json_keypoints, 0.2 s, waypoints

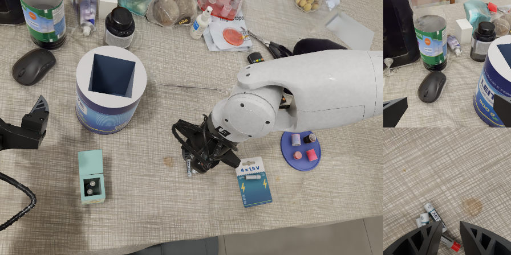R 288 -28 74, -15 11 -98, 59 81 0, 17. L 360 306 220, 78 -22 -59, -27 -96 0, 90. Camera 148 204 704, 30 -34 -89, -10 -94 32
{"right": {"points": [306.3, -40.8, 191.8, 277.0, -42.7, 74.0, 298.6, -12.8, 73.9]}, "left": {"points": [266.4, 333.1, 290.2, 344.6, 253.5, 219.7, 374.7, 359.1, 219.3]}}

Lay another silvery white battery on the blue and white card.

{"right": {"points": [293.9, -58.7, 184.4, 282.0, -74.0, 64.6, 299.3, -41.6, 64.3]}}
